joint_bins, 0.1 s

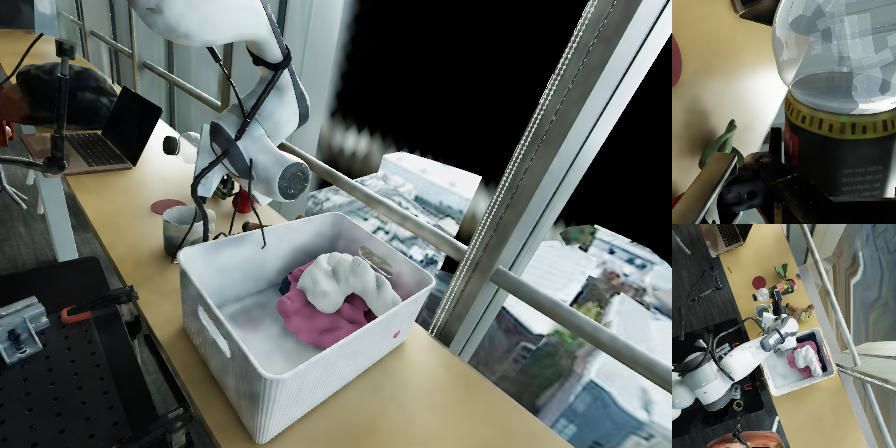R joints -4 41 20 -106 83 119 -40, 588 377 209, 0 97 -23, 22 22 95, 68. Camera 286 -382 512, 62 62 -48, 77 -60 21

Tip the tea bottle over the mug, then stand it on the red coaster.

127 127 131 123 138 130 134 79
